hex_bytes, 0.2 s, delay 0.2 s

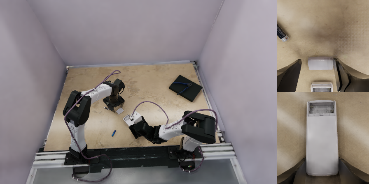R -30 926 346, -54 59 60, 74 0 67, 54. L -166 921 491, -12 99 12, 75 1 66, 61. Camera 945, -1 83 56, 100 2 0

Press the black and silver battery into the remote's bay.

8007F67FF800800800DA88B075F7F185E88D6AE93F
